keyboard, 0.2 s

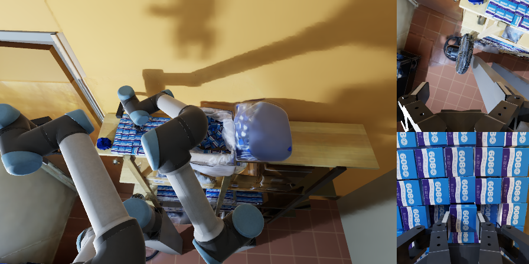R -336 1092 687, 0 100 -1, 9 1 100, 32. L -517 772 341, 0 100 3, 96 0 28, 85. Camera 1126, 0 86 51, 100 0 0

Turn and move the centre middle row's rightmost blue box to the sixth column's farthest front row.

R> r1 x31
